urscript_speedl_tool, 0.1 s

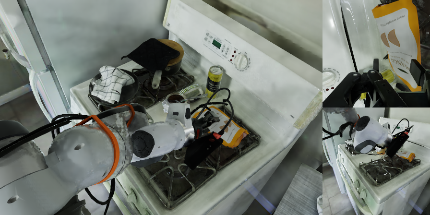R 172 720 531, 65 52 56, -52 84 -16, 48. Camera 863, 0 77 64, 100 0 0

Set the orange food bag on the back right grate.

speedl(in_tool([0.033, -0.063, -0.142, -0.37, 0.09, 0.02]), a=5)
rq_move(112)
